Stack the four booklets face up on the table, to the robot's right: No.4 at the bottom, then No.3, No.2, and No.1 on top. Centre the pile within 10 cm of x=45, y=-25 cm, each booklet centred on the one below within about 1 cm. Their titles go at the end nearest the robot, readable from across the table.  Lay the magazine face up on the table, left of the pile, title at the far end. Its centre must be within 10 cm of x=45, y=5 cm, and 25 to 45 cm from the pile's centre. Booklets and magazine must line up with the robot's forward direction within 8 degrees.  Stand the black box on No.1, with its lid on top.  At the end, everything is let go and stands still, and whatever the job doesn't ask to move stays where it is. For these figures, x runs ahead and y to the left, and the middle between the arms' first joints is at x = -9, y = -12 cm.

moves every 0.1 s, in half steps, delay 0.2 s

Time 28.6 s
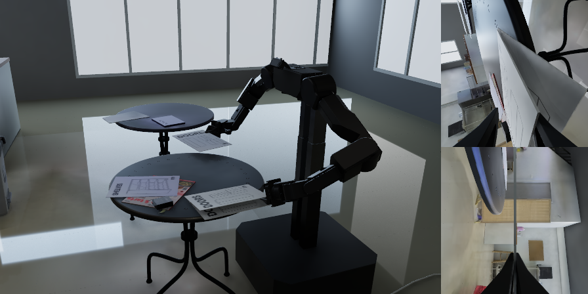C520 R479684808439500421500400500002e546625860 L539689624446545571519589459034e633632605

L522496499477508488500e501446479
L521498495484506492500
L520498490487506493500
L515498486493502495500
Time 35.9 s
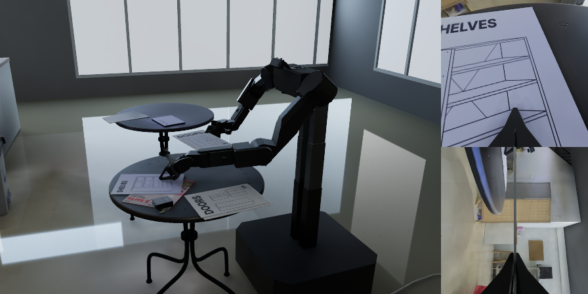C520 R479684808439500421500400500002e546625860 L431696679421560513518502598000e547663667

L567518615503518491500e546538531
L576518610503518491500e550536522
L582516599501520492500
L587512578501514492500
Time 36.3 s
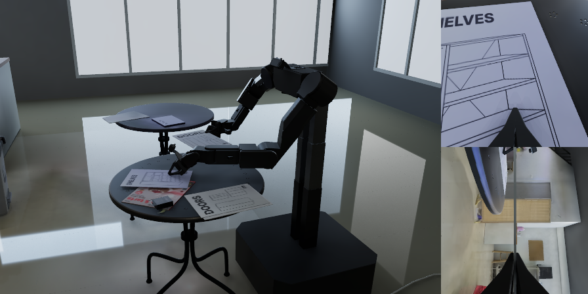C520 R479684808439500421500400500002e546625860 L440697695426564519526501597000e553669672

L593512580501516490500
L600512582501518490500e562532505
L604510579501516490500e561528496
L610510560496518492500
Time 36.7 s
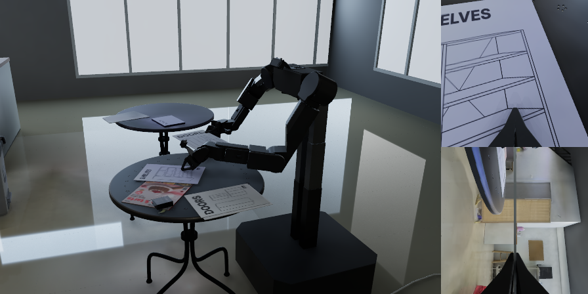C520 R479684808439500421500400500002e546625860 L455697708432569525535501594000e563675675

L614510549498516493500
L618510544501516496500
L621510541503516499500e587524476
L622506533501516498500e586518467
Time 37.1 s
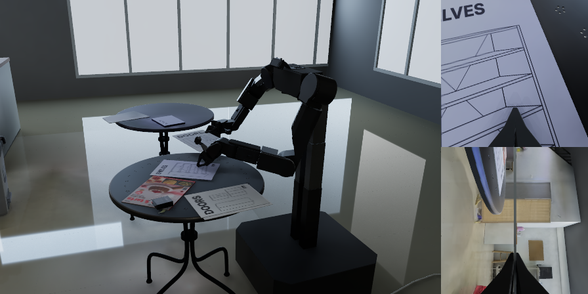C520 R479684808439500421500400500002e546625860 L474697719438572530544501590000e575680675

L622508526498518499500
L620508526501516498500
L621508524501516496500
L615508515501516498500
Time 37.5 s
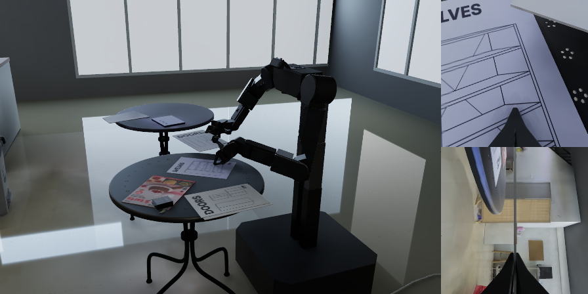C520 R479684808439500421500400500002e546625860 L494697725440572536553501585000e590684671

L611508510501516498500
L604508507499516497500
L595508506499514497500
L583508504499512496500
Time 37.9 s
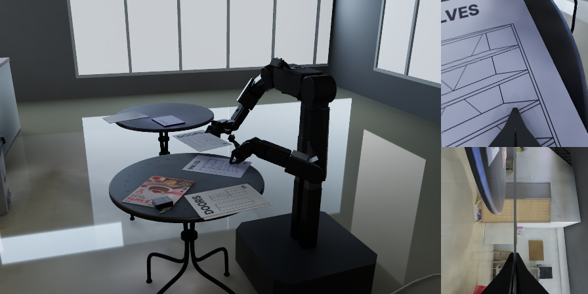C520 R479684808439500421500400500002e546625860 L514697728444571542561501580000e605684667

L573508503498512495500
L547500500499508496500
L528492499
L515472501
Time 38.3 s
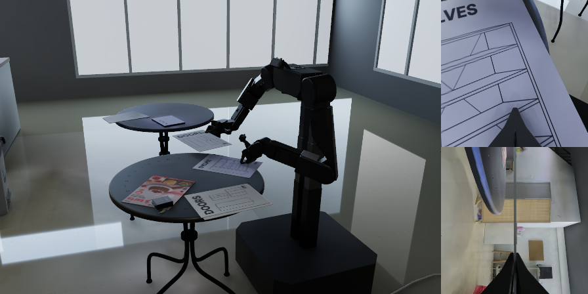C520 R479684808439500421500400500002e546625860 L526697728447571545566501575000e614683663

L510450501
L502426505502500505500
L493404508507500511500
L486412516511502517500
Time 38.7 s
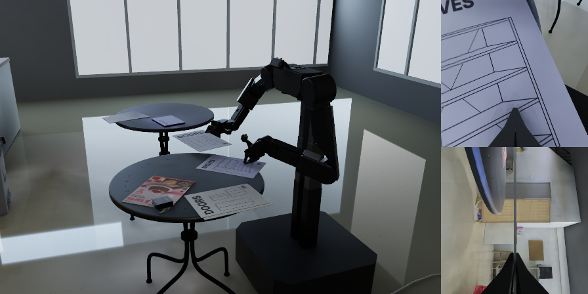C520 R479684808439500421500400500002e546625860 L530697727453577543566500575000e615683663

L479430518511502517500
L482448515508500513500
L482446515510500514500
L482446515510502514500
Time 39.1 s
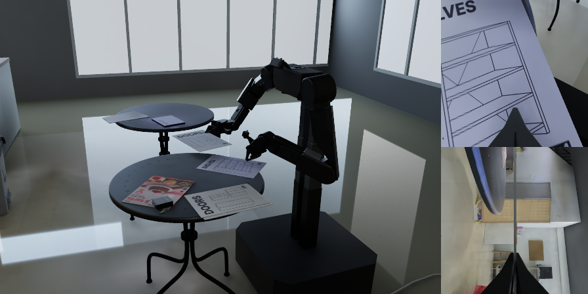C520 R479684808439500421500400500002e546625860 L532693726454578542567499575000e615683663

L483448513510502514500
L484460509507500511500
L490476503502500507500
L495488502
L496494501
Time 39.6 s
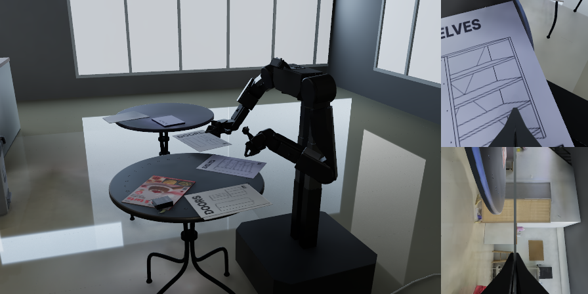C520 R479684808439500421500400500002e546625860 L530687728450574545567500574000e613683664

hold
hold
hold
L485498478500478500500
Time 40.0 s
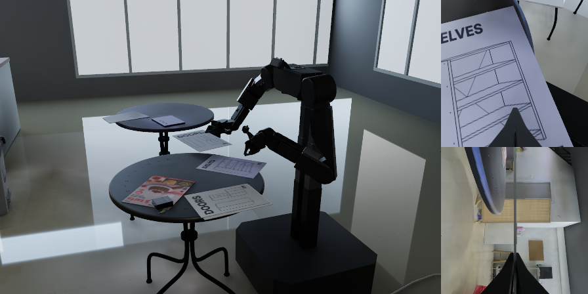C520 R479684808439500421500400500002e546625860 L530686728449574545567500574000e613684665

L470498453501456498500
L458496432503450497500
L456504414502450494500
L443506393499452496500
L435508390500454494500
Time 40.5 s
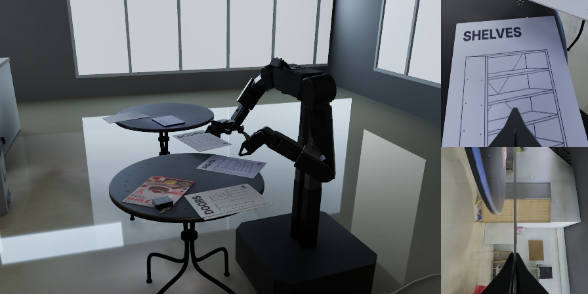C520 R479684808439500421500400500002e546625860 L521684718438573530544501590000e613684670

L427512383498456495500
L422512383498456495500
L429520382498456493500
L427520383500458494500
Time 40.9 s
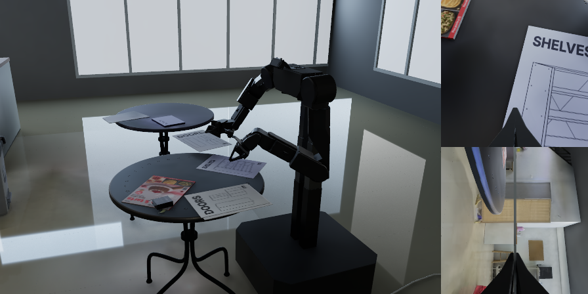C520 R479684808439500421500400500002e546625860 L509683696433573509514500599000e608685672

L429522384498456493500e432494482
L428524381499454491500
L436530394501454492500
L441534398503448492500
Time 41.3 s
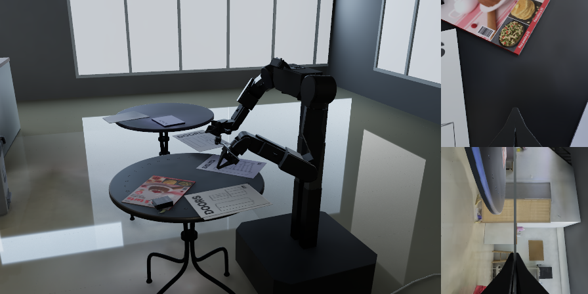C520 R479684808439500421500400500002e546625860 L494683674433574488483500598000e595684671

L457546430503466491500
L467550448503484491500e467488473
L491556465501492492500e495494466
L503556473494498492500
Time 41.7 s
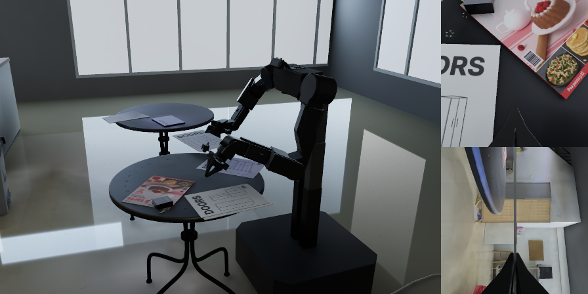C520 R479684808439500421500400500002e546625860 L482685658440575473457498590000e583682671

L512556485497500490500
L513556492499498491500
L512552489500498494500
L515552493501500492500e516500478
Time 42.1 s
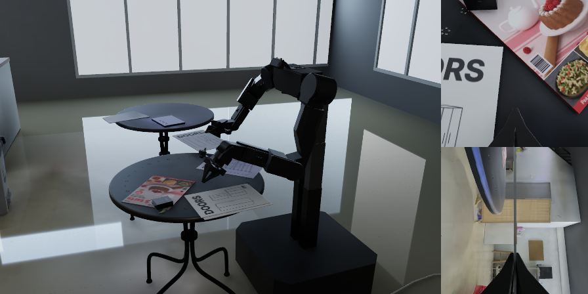C520 R479684808439500421500400500002e546625860 L480690655440574471455499589000e581682669

L520550492500498489500e517500476
L522546486495500490500
L518538485499500491500
L519536488499500491500
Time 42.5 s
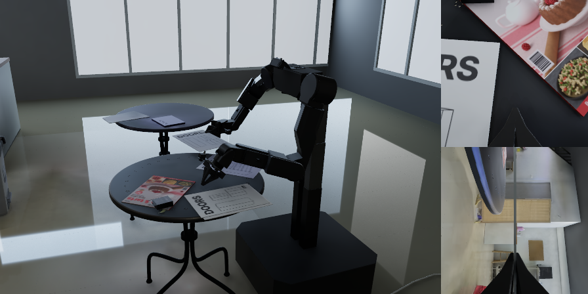C520 R479684808439500421500400500002e546625860 L479694655440574471455498589000e581681667

L520534486497498490500
L520532486499498491500
L519532488498498493500
L520532486498498493500
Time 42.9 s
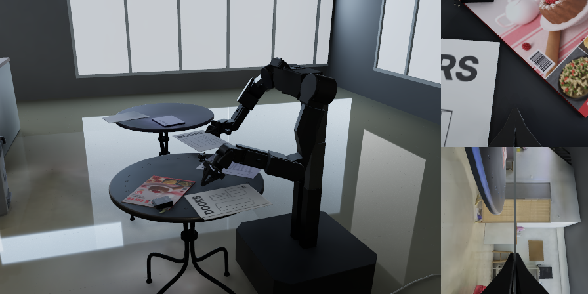C520 R479684808439500421500400500002e546625860 L479694655440574472455497589000e582681667

L518528491498498493500
L511514493
L503504499
hold
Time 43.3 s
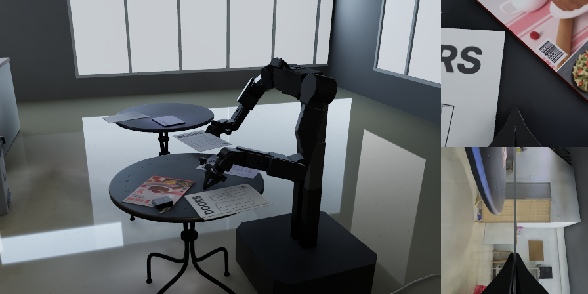C520 R479684808439500421500400500002e546625860 L481698654442576471454499589000e583682666

hold
L502502494
L506504489
L508504484
L509504482
L512504479
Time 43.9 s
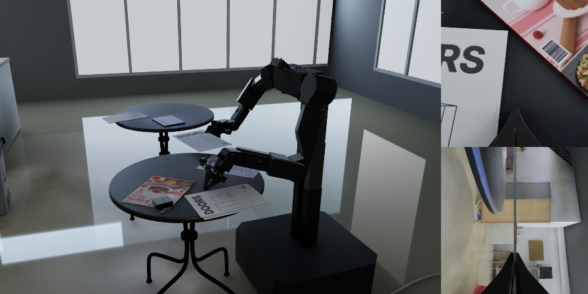C520 R479684808439500421500400500002e546625860 L481698653442576470454500589000e584682665

L516504474e513498475
L518504473e517498476
L519502475
L515502488
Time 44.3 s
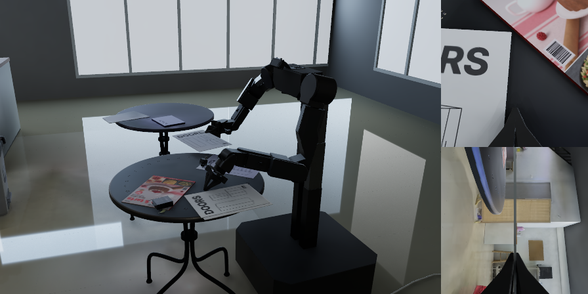C520 R479684808439500421500400500002e546625860 L482698651441576471455500589000e585681663

L514502490
L513504492
L511504493
L508502494
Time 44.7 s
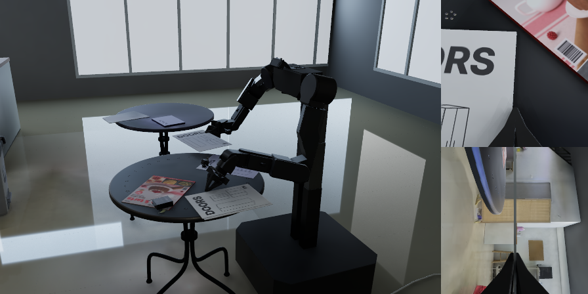C520 R479684808439500421500400500002e546625860 L483698649442575470455501589000e586681661

L508502494
L506502494
L506502496
L503502497
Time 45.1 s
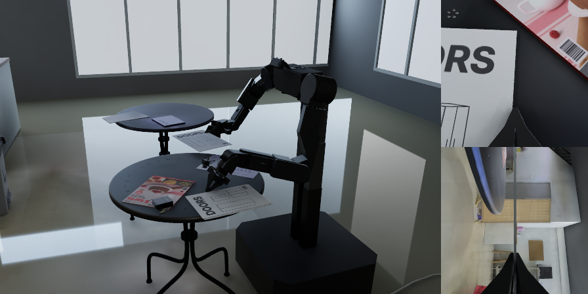C520 R479684808439500421500400500002e546625860 L484698649442576470455500589000e587681661

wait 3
L499494502
L498488506
L495468509
L492446510
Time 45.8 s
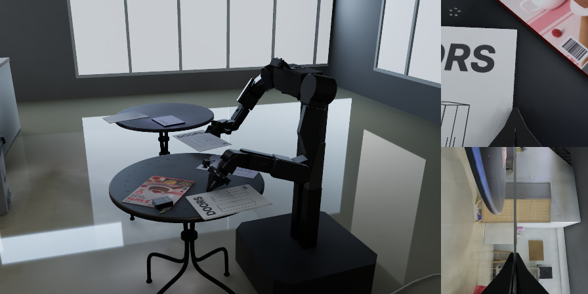C520 R479684808439500421500400500002e546625860 L485698648442576470454500589000e587681661

L485424505498504506500
L481404500497504509500
L487416493479520516500
L493434495467540522500
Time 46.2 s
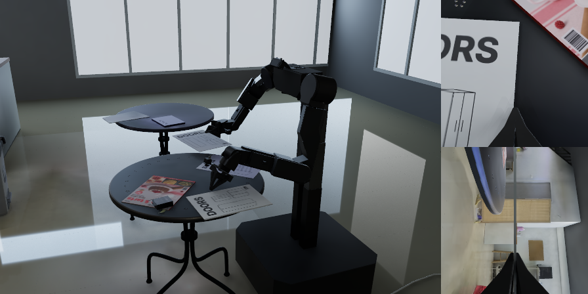C520 R479684808439500421500400500002e546625860 L489695649448580472453501588000e588681659

L530462494460546516500
L556480497461544509500
L569478503461542509514
L570464499459542515507
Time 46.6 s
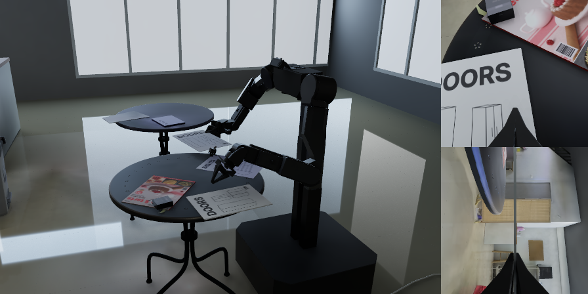C520 R479684808439500421500400500002e546625860 L492686644434568469475519595000e597678647

L584462498456542516507
L595468495455540514500
L601474497457538512505
L601476496457536512505
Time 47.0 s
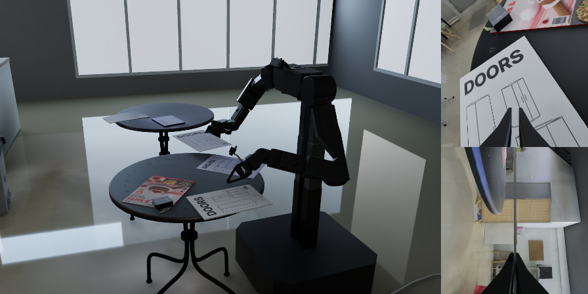C520 R479684808439500421500400500002e546625860 L509683640420553470498547588007e621668632

L605482491455534512508
L603484485455532514506
L598494486455528514508e586412490
L596504485455524512506e573428505
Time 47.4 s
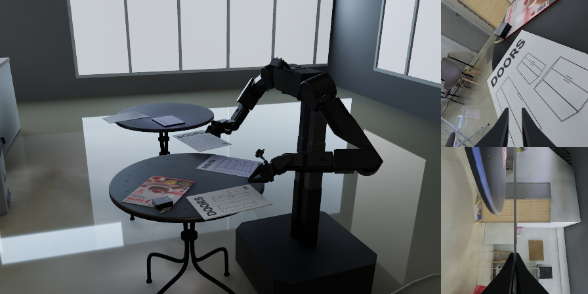C520 R479684808439500421500400500002e546625860 L530680637409535477512575566014e644648621

L589524476455518512508
L581538469452518510505
L563550465453514513508
L554560468452510515506
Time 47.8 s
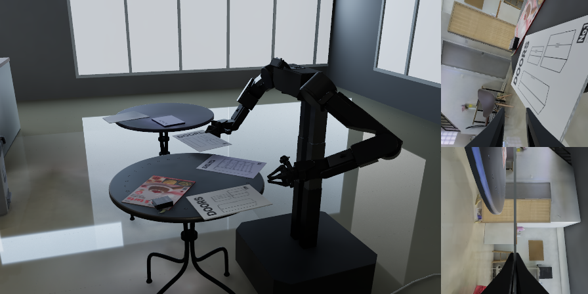C520 R479684808439500421500400500002e546625860 L549678635402515487510594533023e658634621

L528582468466502511506
L508598471479498505500
L478578479490498505500
L467562491
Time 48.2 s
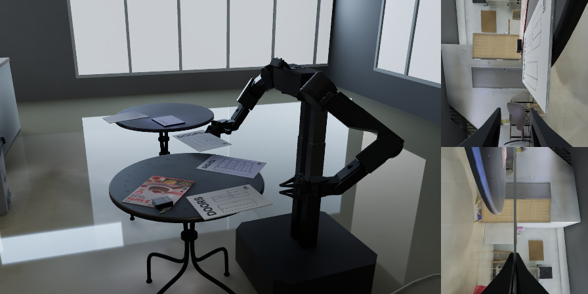C520 R479684808439500421500400500002e546625860 L559688630400503494502600502030e662637626

L475534504
L481516506
L486506510
L486504510
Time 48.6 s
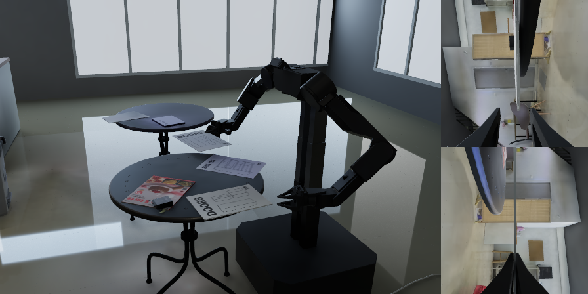C520 R479684808439500421500400500002e546625860 L557697626400502494502600499031e658645629

L485502512
L485502512
L488502509
L492502504
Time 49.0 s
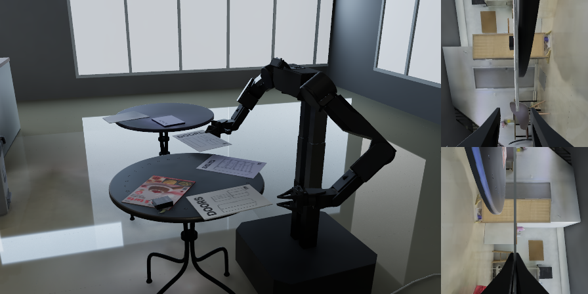C520 R479684808439500421500400500002e546625860 L556697627400502493502600499031e658646629

hold
hold
hold
hold
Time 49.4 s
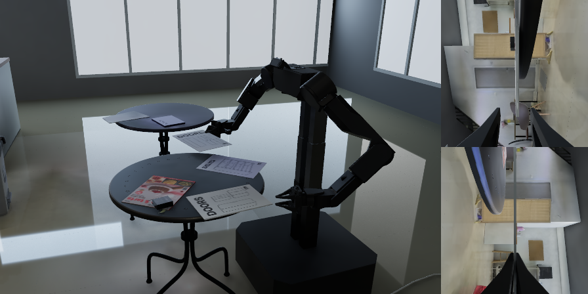C520 R479684808439500421500400500002e546625860 L555698627400501493501600500031e657647630

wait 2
R509496474502486494499 L484500497
R519494447505474491499 L469500493
R530482411506466494499 L455496490499500502495
R538474382505466493499 L452496492499500502495
R546468364503466492499 L463498496499500502493
R551466355502466494499 L473498497
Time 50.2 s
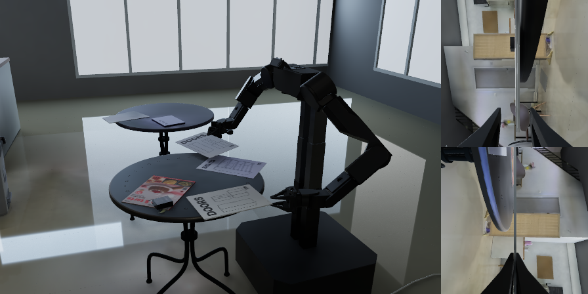C520 R483685798452509413494400493002e544622860 L548698626400501494501600500028e654649629

R550466352499466496499 L487502500498500499494
R553468351500466494499 L496502501
R551478361500468494499 L501502503501500498480
R552482370499466496499 L502502501501500498482
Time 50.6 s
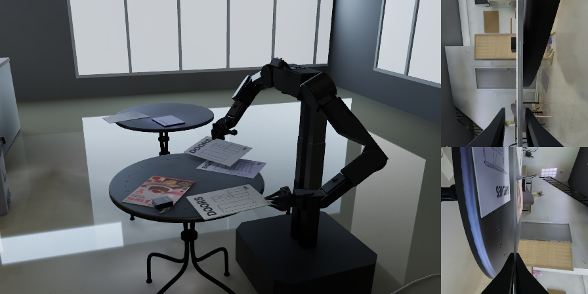C520 R491683773473518406490402484002e540622858 L544697626400500494500600500019e651652629

R535496406499476497499
R524502432496486501499
R516508466500494500499 L502486501
R510500484 L502474501
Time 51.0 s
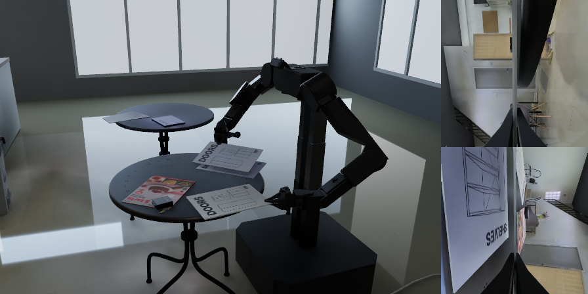C520 R498683752490521403490403480002e536630854 L544698626400501494501600500003e651652629

R505494493 L490464503499526502498
R505492493 L489460500499552502498
R505492493 L481458483492558499498
R505492493 L468454472491554501498
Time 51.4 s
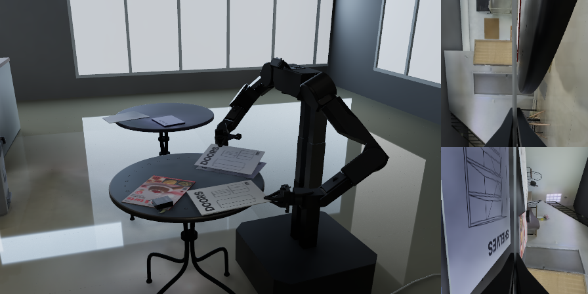C520 R499684750491522403489403479002e536632852 L543695628400500506500600503003e649649626

R504496495 L472468477494548500498
R503498497 L478486479494542498498
L490500481496520499498
L493500478
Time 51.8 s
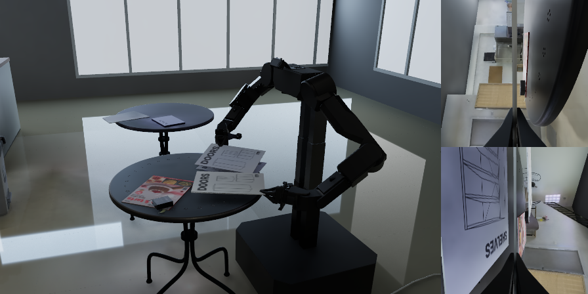C520 R500684749492521403490403480002e536632852 L539687628411499545500600502003e641641613

L502502488
L503500492
L503500492
L503498492
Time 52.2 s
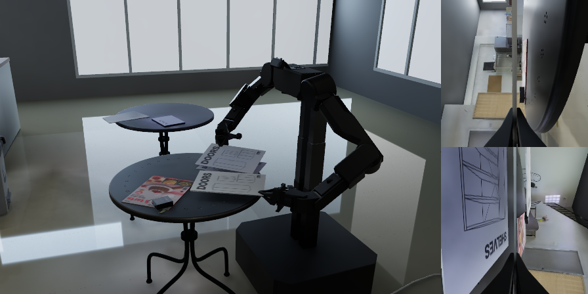C520 R500683749492521403490403480002e536632852 L537688626413500549500600501003e637641612

L503500492
L502498494
hold
hold
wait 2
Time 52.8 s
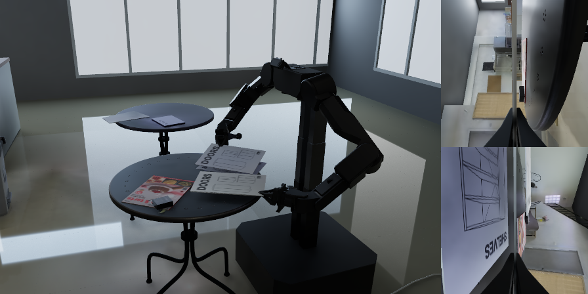C520 R500683749492521403490403480002e536633852 L538687626413500550500600500003e637641611

R501512498497498501499
R501524496
R497530497
R496532501
R494520504
R495514502
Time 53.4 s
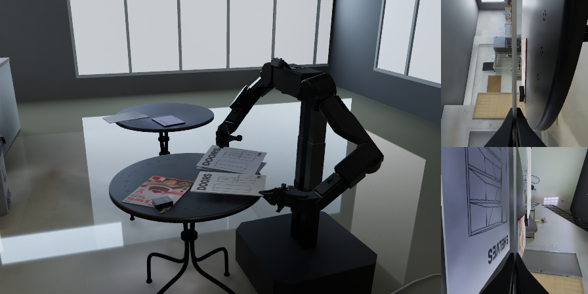C520 R501686748494520402491402481002e536635851 L538687625413500550500600500003e637641611

R496504501505500498515
R494496498510500495515
R495490496515500495522
R498484495515500495512
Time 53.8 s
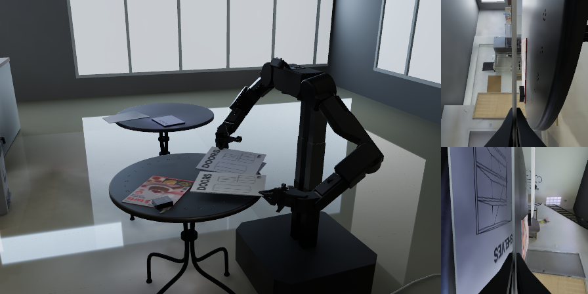C520 R500688748494523403490403478009e536635851 L538687625413500550500600500003e637641611

R499488496513500492512
R499492496514500490507
R499494496513500492507
R498492495513500494500
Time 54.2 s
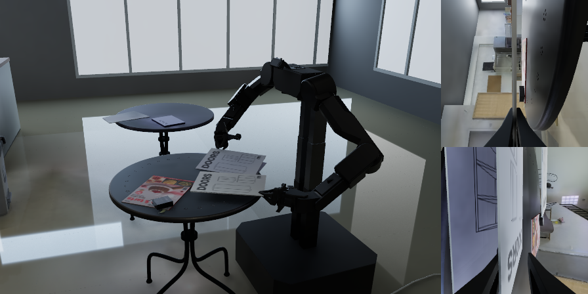C520 R500687747495535407485407466030e533631851 L538687625413500549500600500003e637641611

R501496498519500490500
R502494501523500489500
R504492506520498490500
R509494512516498491500
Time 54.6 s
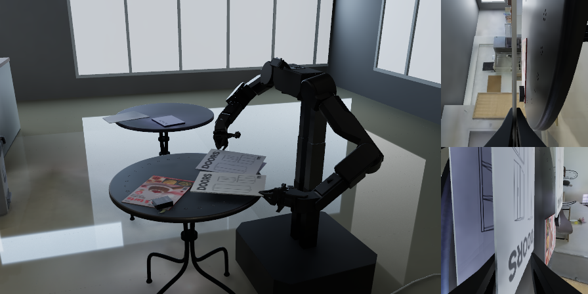C520 R499688747498549413479415453034e530629851 L538687625413500549500600500003e637641611

R512504521513500492500
R512506526508500494500
R511504523
R511504523
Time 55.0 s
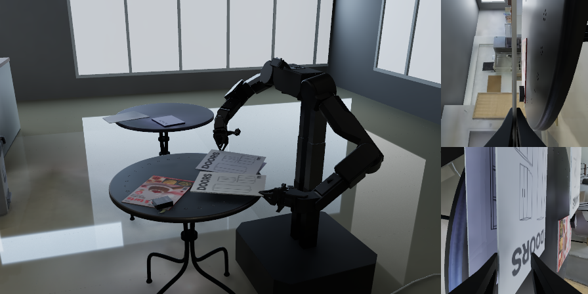C520 R501688750501559419476422443034e528625852 L538687625413500549500600500003e637641611

R515502524
R521504531
R523500538
R521498542
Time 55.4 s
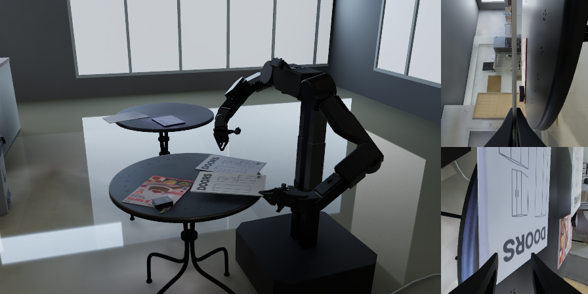C520 R501688754500559420477422442034e529621854 L538687625413500549500600500003e637641611

R519490541
R516482538
R512476527500526489500
R503476522498550480500
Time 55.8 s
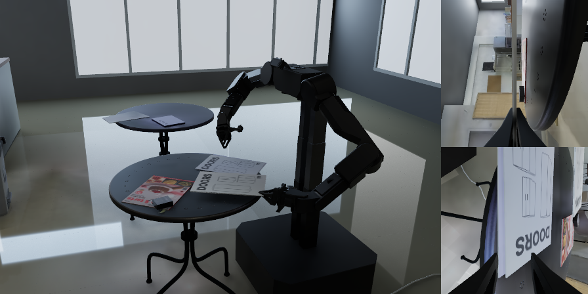C520 R505686761501560420476422442034e532614857 L538687625413500549500600500003e637641611

R505472521497552480494
R498468523494552481494
R490466528491552482493
R486468533491552482500
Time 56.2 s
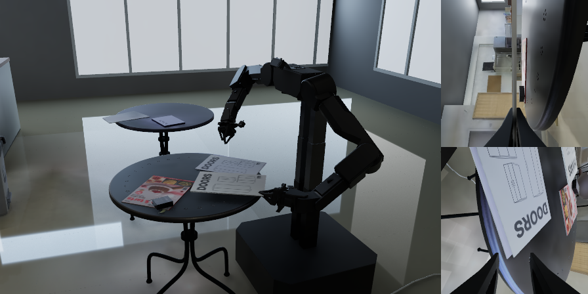C520 R504682765480559422448426457031e534604860 L538687625413500549500600500003e637641611

R480466539492552480495
R477464541490552481500
R478468537492544487500
R486476533492536487500
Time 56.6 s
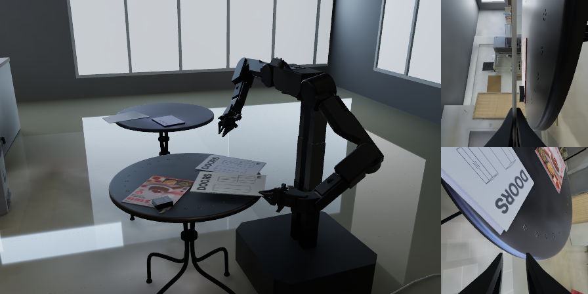C520 R499674773457557430428432490023e533594860 L538687625413500549500600500003e637641611

R496490518496518492500
R506504508502504494500
R506506502
R506506502
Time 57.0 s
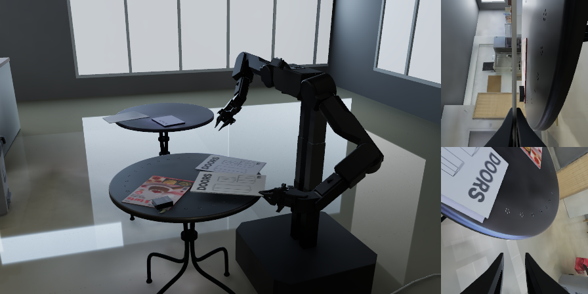C520 R495669777445556437424435508022e532587859 L538687625413500549500600500003e637641611

R503506503
R503506503
R501504503
hold
hold
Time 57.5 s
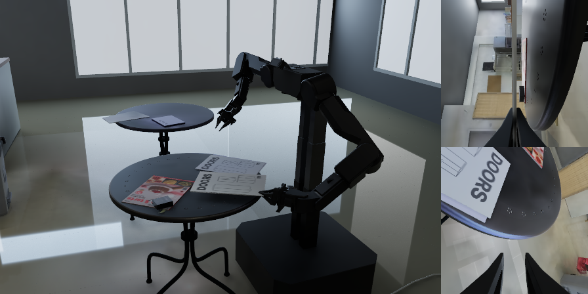C520 R496669777446557438423436508022e532587859 L538687625413500549500600500003e637641611

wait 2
L498498523
L498494546
L498484590501508498498
L502482615504512495498
L503472635504516495498
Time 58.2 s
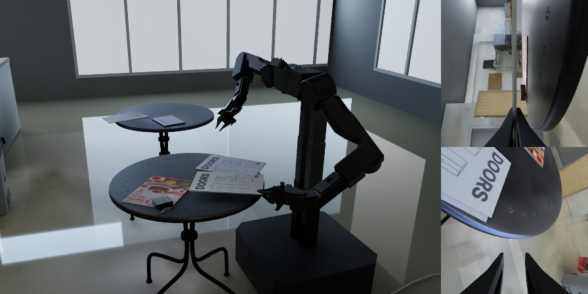C520 R496670778446557438423437508022e532587859 L536687629412502547501600498003e638641612

L501466640501518496498
L503462647503518497498
L501462647503516497498
L502464649506516496498
